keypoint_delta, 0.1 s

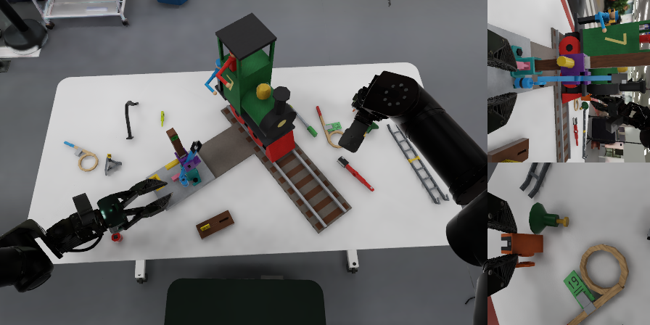R 350 796 501, 28 86 43, -84 0 54, 27. L -212 790 255, 82 24 52, 53 3 -85, 29. Camera 856, -1 92 39, 100 1 0

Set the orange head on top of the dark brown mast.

R498473498478499515524499486 L500500500518501472483499527
